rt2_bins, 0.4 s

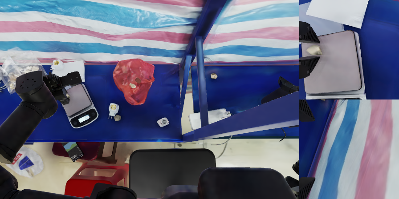R 484 -440 158, 75 32 -58, 38 -92 -2, 108. L 399 554 61, 8 18 -98, -93 -34 -14, 28. Camera 172 155 951, 23 0 -97, 0 -100 0

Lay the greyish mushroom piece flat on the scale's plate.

0 128 128 128 128 128 128 0 121 112 156 125 133 107 187
